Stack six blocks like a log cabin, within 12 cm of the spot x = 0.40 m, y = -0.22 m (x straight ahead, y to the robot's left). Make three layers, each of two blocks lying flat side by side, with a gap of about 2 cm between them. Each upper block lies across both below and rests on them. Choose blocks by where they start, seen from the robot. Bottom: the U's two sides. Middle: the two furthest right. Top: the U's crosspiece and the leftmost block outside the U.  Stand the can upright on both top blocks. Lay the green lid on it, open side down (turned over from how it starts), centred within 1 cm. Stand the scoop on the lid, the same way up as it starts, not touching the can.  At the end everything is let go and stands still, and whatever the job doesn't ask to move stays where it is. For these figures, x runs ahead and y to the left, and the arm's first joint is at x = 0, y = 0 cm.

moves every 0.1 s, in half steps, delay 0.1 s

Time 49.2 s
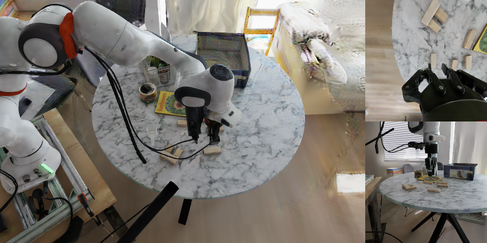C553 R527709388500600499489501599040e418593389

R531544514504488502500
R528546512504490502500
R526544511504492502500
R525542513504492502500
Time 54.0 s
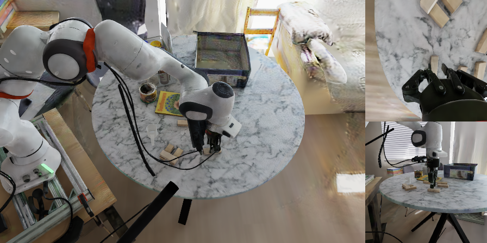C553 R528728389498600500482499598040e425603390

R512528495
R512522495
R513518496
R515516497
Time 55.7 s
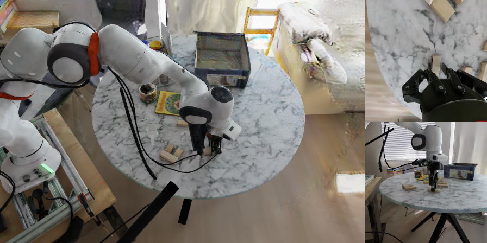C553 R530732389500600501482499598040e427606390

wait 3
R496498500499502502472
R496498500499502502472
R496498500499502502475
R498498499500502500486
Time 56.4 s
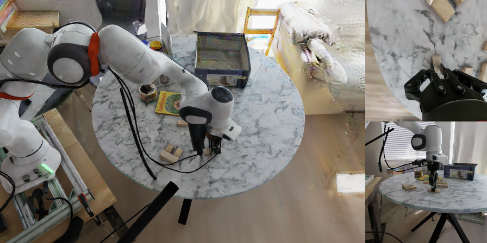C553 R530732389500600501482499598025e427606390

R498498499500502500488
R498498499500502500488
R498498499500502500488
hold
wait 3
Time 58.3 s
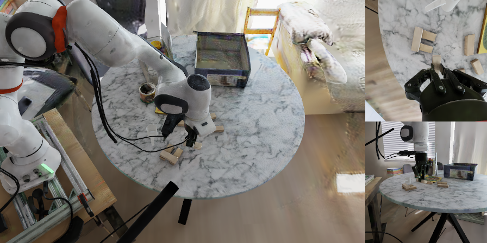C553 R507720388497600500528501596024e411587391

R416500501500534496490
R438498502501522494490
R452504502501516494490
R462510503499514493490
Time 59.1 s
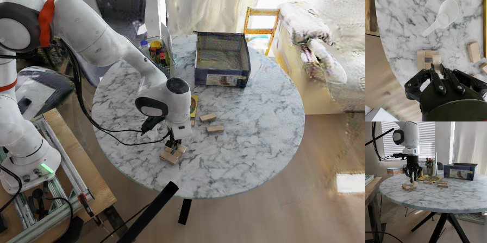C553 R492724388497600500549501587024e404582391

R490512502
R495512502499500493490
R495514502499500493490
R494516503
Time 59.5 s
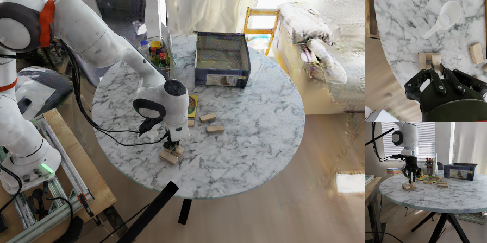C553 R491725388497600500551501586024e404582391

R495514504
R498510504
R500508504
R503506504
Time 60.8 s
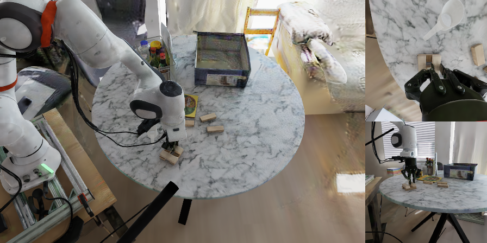C553 R490727388500600500551500586024e404582392

R500500500500498500511
R500500500500498500511
hold
hold
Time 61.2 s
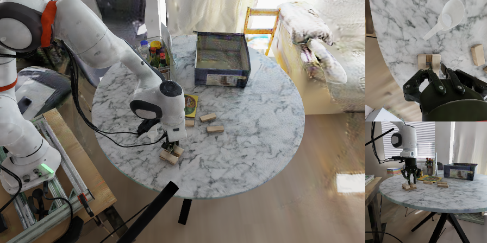C553 R490727388500600500550500587035e404582392

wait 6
R501478503
R499454506500496500500
R510422528500484500500
R517396550499472502500
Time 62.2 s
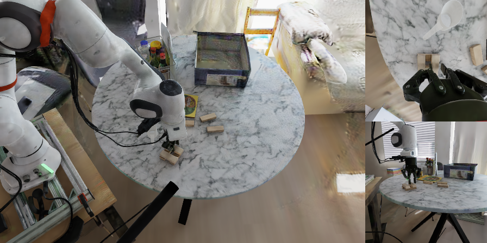C553 R491726389501600500549499587035e403581391

R523404568500468504505
R525422576500468504500
R526446570497470505500
R526472570497470505500
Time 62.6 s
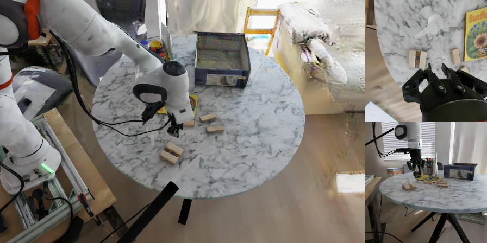C553 R495713400502600502535497594040e399578391

R532488573495470506500
R534498569495472506500
R537508567493472505500
R535514559493476505500
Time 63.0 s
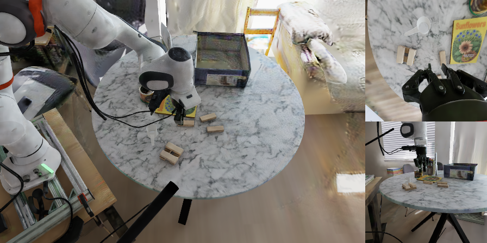C553 R498710413502600503521496598040e399580393

R533516549493478505500
R530514538493482505500
R525510529494486503500
R519512515494490503500
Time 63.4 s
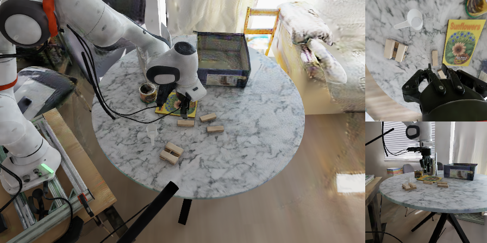C553 R502712422501600503511497599040e403583397

R512516506494492503500
R509518500494494503500
R510518498494496503500
R510518498494496503500
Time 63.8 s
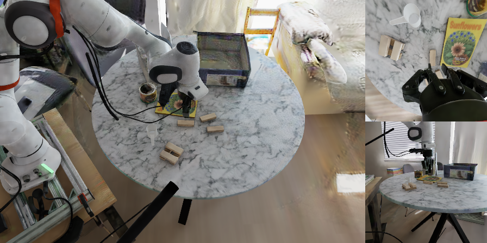C553 R503715424501600502508498600040e405585399

R512518499496498503500
R512516499
R511510497
R511504497
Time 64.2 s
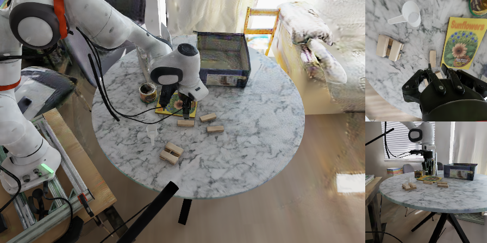C553 R503717425500600501507499600040e406587400

R513500496
R513500498
R511500497
R509502496
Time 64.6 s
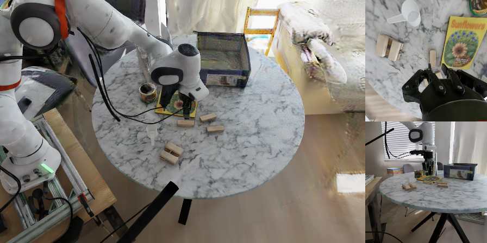C553 R503718425500600501507499600040e406587400

R505502496
R502500496
hold
R496498498
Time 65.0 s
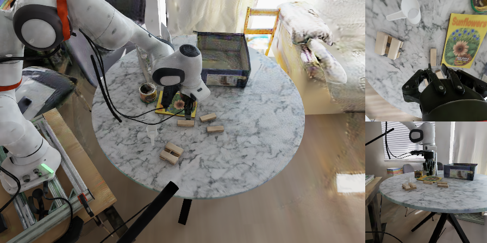C553 R505718425501600501507499600040e407588400

R496498498
R496498498
hold
hold
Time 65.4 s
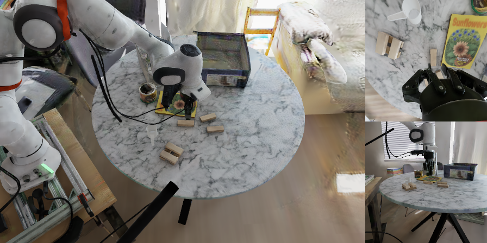C553 R505718424500600501506499600040e408588400

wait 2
R491520500500496500500
R484538501500494500500
R482550500500492500500
R488556498499492497500
R495552497500494496500
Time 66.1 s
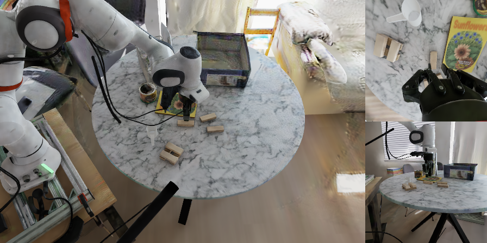C553 R502722425498600500505500600040e409589400

R501544498500496496500
R503534499
R503528499503496495500
R504524500503498495500
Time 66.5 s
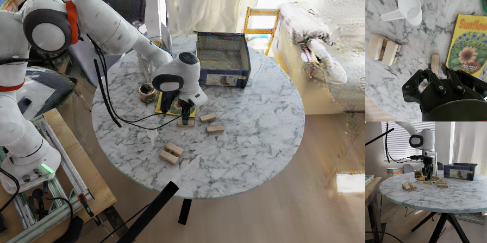C553 R501728424497600499504501600040e410592402

R504522500503498495500
R501522498503498495500
R501520498503498495500
R500516500503498495500
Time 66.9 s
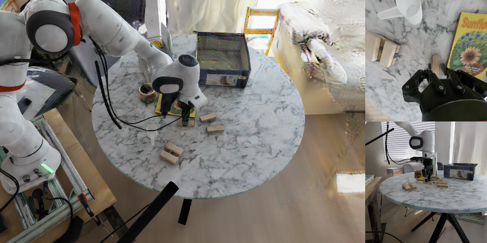C553 R501730424498600499504501600040e411593402

R500512500505498496500
R500508500505498496500
R500506500505498496500
R502506501505498496500
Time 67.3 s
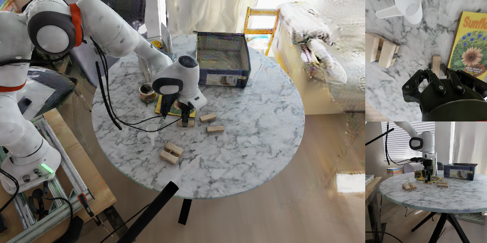C553 R501731424498600499504502600040e412593402

R502506501505498496500
R499506502
R498504499
hold
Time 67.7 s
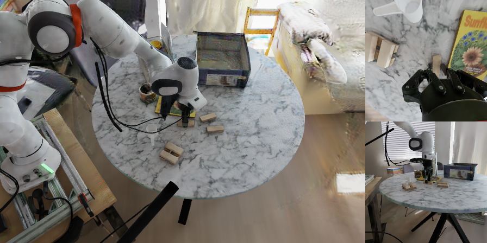C553 R501732424499600500503500600040e412593402

hold
hold
hold
hold
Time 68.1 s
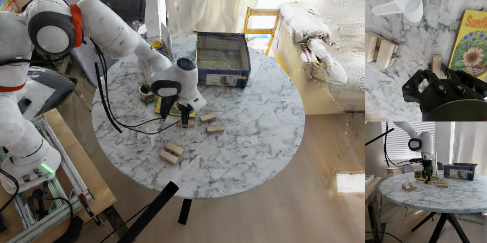C553 R501732424500600501503499600040e412593402

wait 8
R499498502500500500472
R499498502500500500472
R499498502500500500476
R498500499500500500486
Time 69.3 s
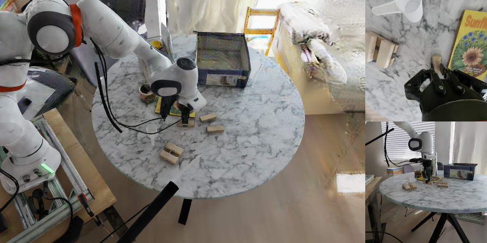C553 R501732424500600501503499600024e412593402

R498500499500500500488
R498500499500500500488
R498500499500500500488
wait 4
R496476495498494499490
R492454489498490499490
R487436477498474499490
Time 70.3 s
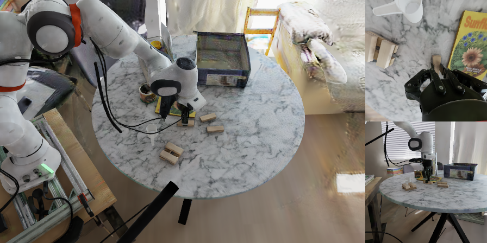C553 R501731424500600501502499600024e411592401

R480424465497462501490
R472428449496452503490
R468436440496448503490
R464450436496446503490
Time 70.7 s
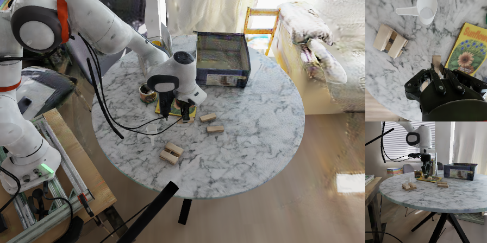C553 R500721421501600502484499599024e407586397

R460464434495446504490
R457476430495446504490
R457484428495446504490
R457490426496446503490
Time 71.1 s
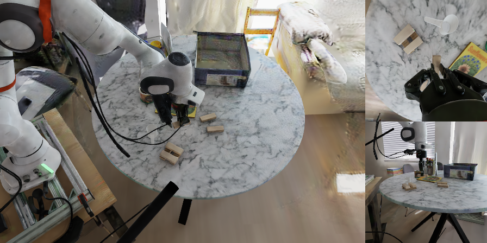C553 R496716411501600501459499591024e402581391

R458492424497444501490
R461496423498444499490
R464498422498444499490
R465502425496446498490
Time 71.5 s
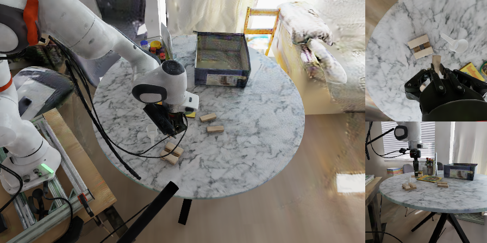C553 R490716400499600501435498576024e399577385

R470504432497450496490
R478504448497462496490
R484512462497470496490
R490518472496476498490
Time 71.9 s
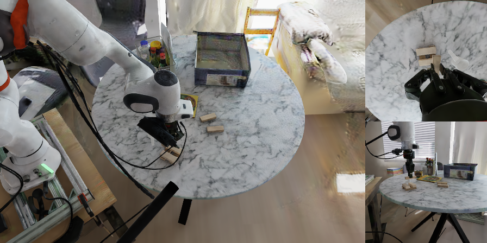C553 R485717391499600501420498560024e397575381

R494522477496480498490
R499522481498484499490
R504516484496488498490
R506518488497494496490
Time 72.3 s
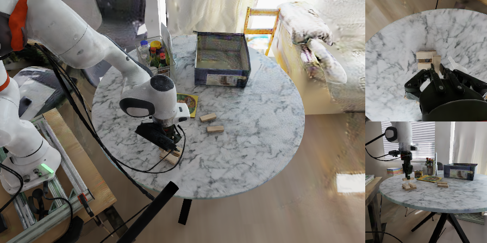C553 R482719388498600501415498552024e396575380

R509522491
R508524493
R508524493
R508524493
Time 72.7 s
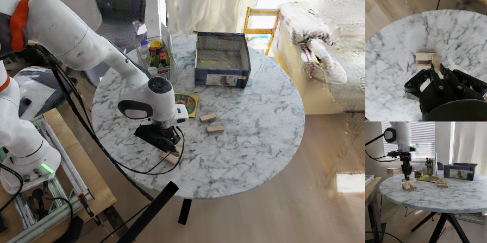C553 R481721387499600501414499551024e397575380

R510520494
R512516495
R513512496
R513510496
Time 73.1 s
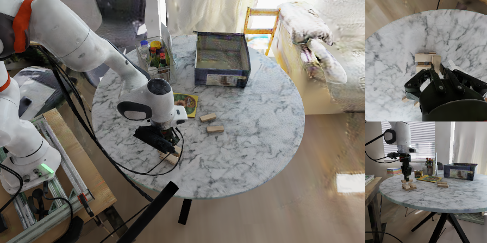C553 R481722387500600501414499551024e398576380

R513510496
R511506497
R510504498
R509500500
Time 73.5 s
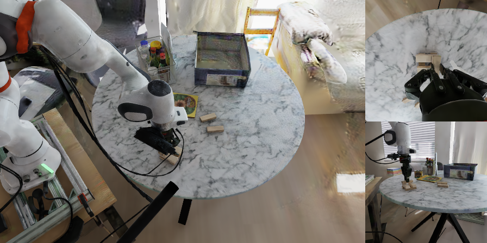C553 R481723387500600500414500551024e399576381

R506500501
hold
hold
hold
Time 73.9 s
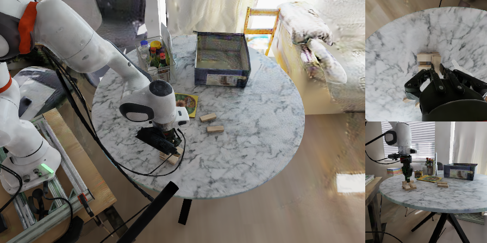C553 R483724387500600500414500550024e399577381

hold
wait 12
R498498499501500503514
R498498499501500503511
R500498500500500500511
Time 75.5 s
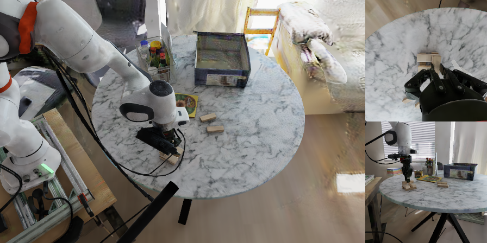C553 R482724387500600500414500550028e399577381

R502496501
R502496501
R502496501
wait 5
R503478506500502500500
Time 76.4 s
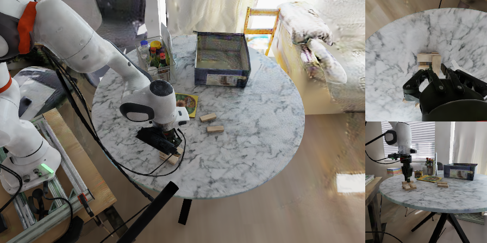C553 R482723387500600500413500550035e399576381

R507456513500506500500
R532436537500518500500
R557424564502528501500
R570438577499532502500
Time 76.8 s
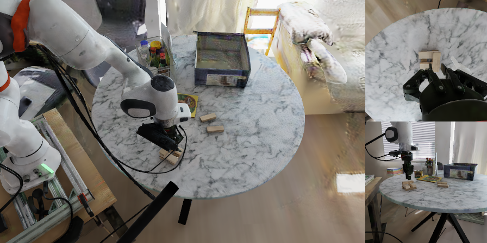C553 R485718389500600500416500554035e397575381

R574460579499530502500
R571480576498530504500
R574502570498530504500
R578514570498530504500
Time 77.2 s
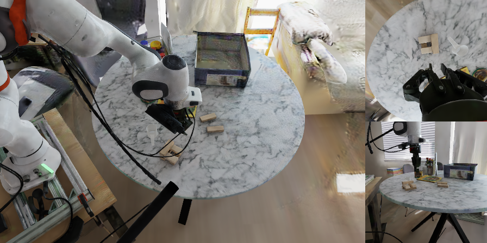C553 R494708400501600501424500565035e397576383

R580520571498528504500
R581524574498528504506
R582524577498528504506
R584524578498528504500
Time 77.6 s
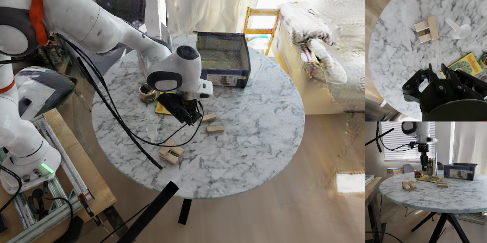C553 R504707409501600501434500575039e403581387

R583526579498530504500
R584528582500530504500
R582530581501528503500
R580534580501528503500
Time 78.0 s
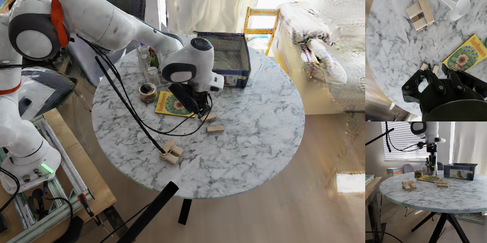C553 R515707419501600500444501583041e411587392

R573538576501526503500
R563538569501522503500
R554538560501518503500
R545534553501516503500
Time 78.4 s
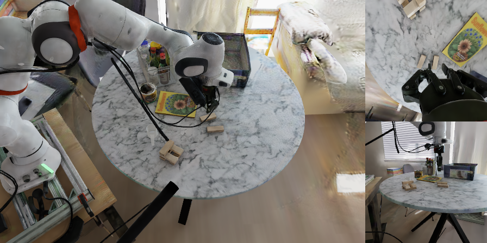C553 R524709428501600499454501589041e417596396

R532538542503512504500
R523540534503510504500
R516542529503508504500
R511542526501506503500
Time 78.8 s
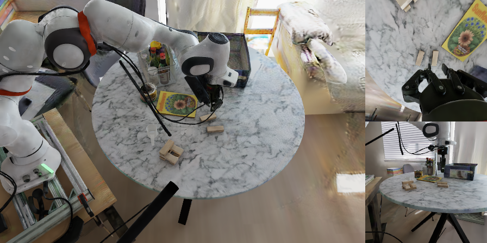C553 R528711431501600500458501591041e421601399

R509540525
R508538524
R506536523
R504532522
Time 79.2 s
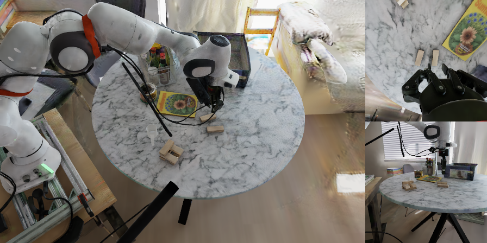C553 R530715432501600499459501591041e422604399

R502526522
R502522522
R501520521
R501520521
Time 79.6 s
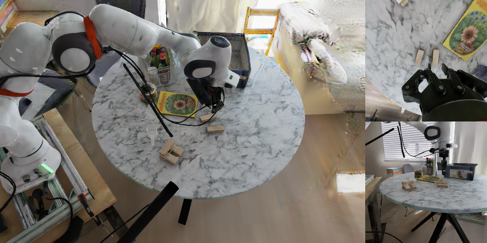C553 R530715432501600499459501591041e423605400

R499522520
R500520518
R501514512
R503506504
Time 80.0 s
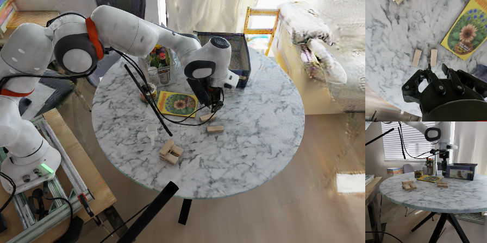C553 R530717435500600500460500592041e423606400

R504500497
R503496495
R500496496
R497498496
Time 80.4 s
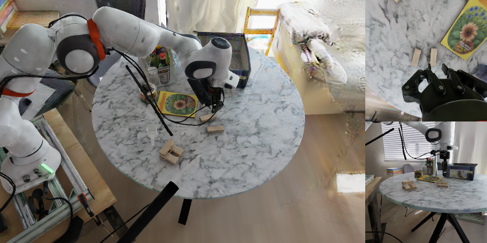C553 R531718435500600500461500592041e424608401

R496500500
R496500500
R496500500
R496500500
R496500500
R496500500
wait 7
R494518495502504501500
R489536492
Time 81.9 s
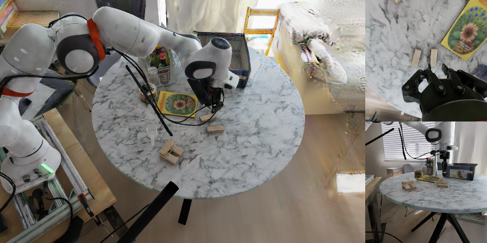C553 R530719435499600500461500592041e424608401

R489548492501506498500
R497550494501506498500
R504548497
R510542503
